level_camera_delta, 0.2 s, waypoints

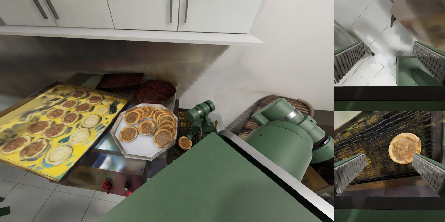R 170 670 454, -4 97 25, -47 20 -86, 83. L -580 524 5, -16 95 26, 81 -2 59, 85. Base. Head -36 45. Camera 792, 0 71 71, 100 0 0

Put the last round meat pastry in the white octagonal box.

R475530487499501501502 L500500500500500500500 B500500500
